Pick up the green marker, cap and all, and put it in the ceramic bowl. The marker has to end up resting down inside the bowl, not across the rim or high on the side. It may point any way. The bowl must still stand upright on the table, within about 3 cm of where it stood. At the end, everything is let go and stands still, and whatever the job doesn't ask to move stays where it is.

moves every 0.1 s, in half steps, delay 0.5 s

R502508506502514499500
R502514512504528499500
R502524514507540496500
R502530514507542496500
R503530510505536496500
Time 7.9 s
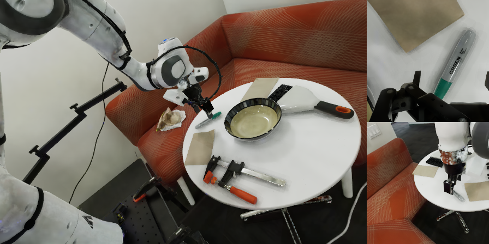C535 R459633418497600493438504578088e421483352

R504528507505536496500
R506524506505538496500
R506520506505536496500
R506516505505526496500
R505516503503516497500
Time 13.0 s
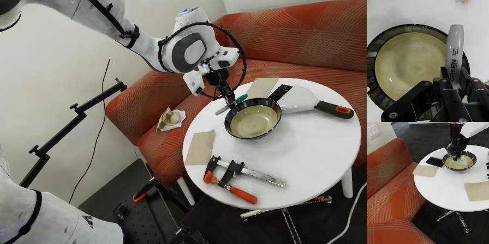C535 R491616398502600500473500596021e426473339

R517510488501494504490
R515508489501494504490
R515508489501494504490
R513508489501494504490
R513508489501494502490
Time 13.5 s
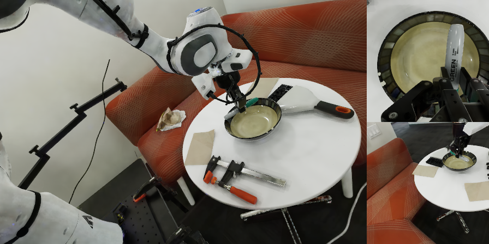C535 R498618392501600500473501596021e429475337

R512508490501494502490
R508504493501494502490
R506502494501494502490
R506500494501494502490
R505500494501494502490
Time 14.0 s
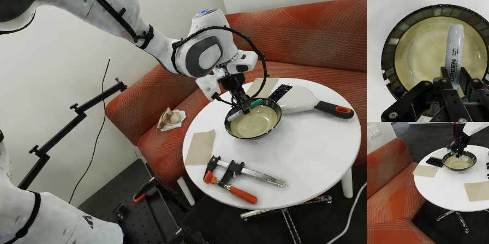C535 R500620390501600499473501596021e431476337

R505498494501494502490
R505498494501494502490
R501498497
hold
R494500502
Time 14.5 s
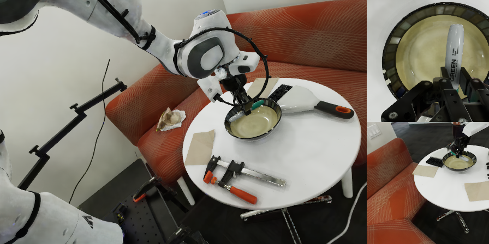C535 R501621389501600499473501596021e432477337

R495500504
R495500504
R497500503
hold
hold
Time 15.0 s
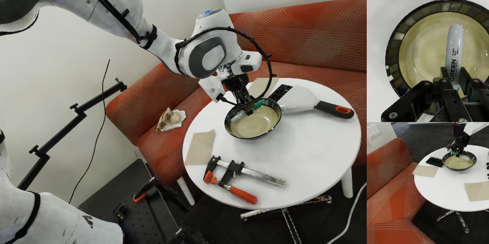C535 R502621388501600500470501596021e432477337

hold
hold
hold
hold
R504522499
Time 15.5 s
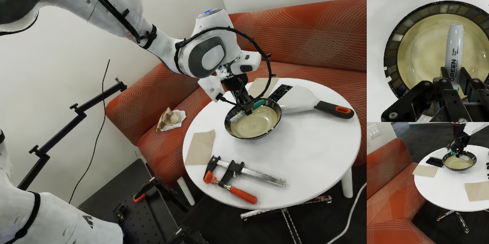C535 R502621389500600499470500595021e432477337

R508542498
R510544499
R511548501
R512544505
R510540505
R510534505
R508528506
R508524506
R508520506
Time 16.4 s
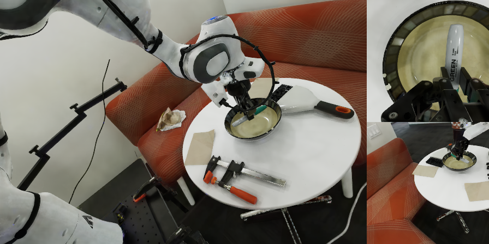C535 R502627388498600498471501596021e435481338

R508518506
R508516506
R508516506
R508512504
R508508504
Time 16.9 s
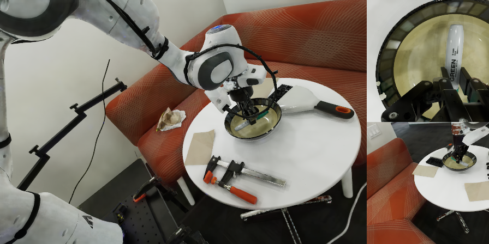C535 R502633388498600498471501596021e437485340

R508504504
R506502505
R506500505
R503500503
hold
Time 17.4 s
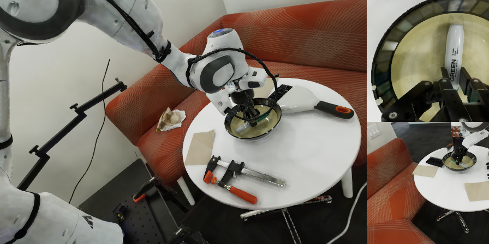C535 R502635388498600498471501596021e438487340

hold
hold
hold
hold
hold
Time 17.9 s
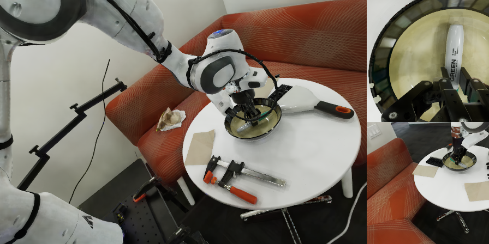C535 R503636388499600499471500596021e438487341

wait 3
R497498499500500500523
R499498498500500500523
R500498500500500500523
R500498500500500500514
hold
hold
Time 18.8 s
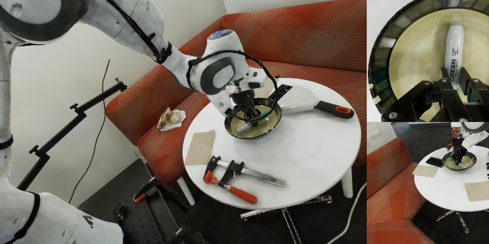C535 R503636388500600500470500596021e438487341

hold
hold
hold
hold
hold
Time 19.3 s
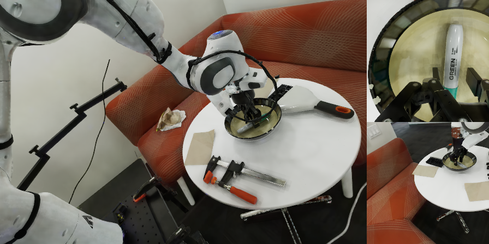C535 R503636388500600500470500596044e438487341

hold
R500478500500500500540
R500458500500500500540
R497420499501500502540
R494388495499500503531
R491370490499500503521
R488364487497500503512
R486390483
R486420481
R490458480
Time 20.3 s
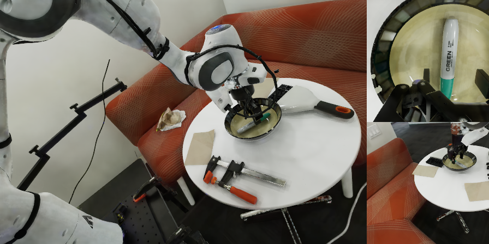C535 R504630390501600501470499596071e436484339

R492484482
R495500483
R497504484
R501502489
R504498492
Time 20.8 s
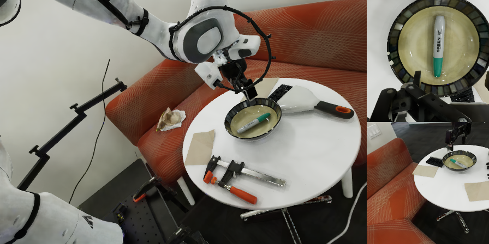C535 R504609391500600502470498595088e430472334

R503498497
R504498501
R503496503
R503496503
R503498503
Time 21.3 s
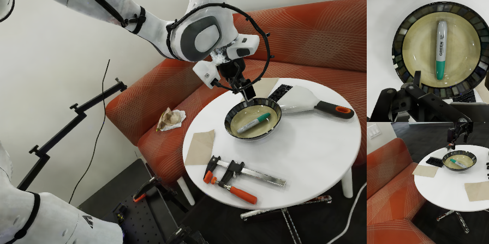C535 R502608389499600501471499596088e429470333

R504498501
hold
hold
hold
hold
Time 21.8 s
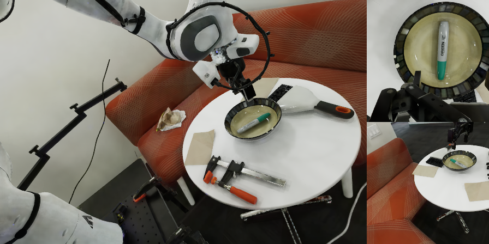C535 R502608388499600500470500595088e428470333

hold
hold
hold
hold
hold
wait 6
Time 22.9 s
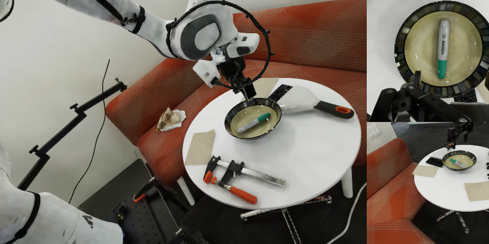C535 R503608388500600500470500595088e428470333

hold
hold
hold
hold
hold
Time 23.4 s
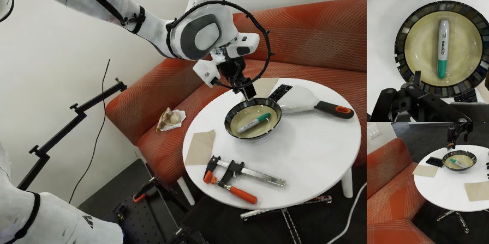C535 R503608388500600500470500596088e428470333

hold
hold
hold
hold
hold
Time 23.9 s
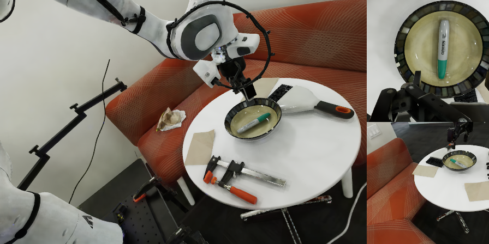C535 R503608388500600499470500596088e428470333

done
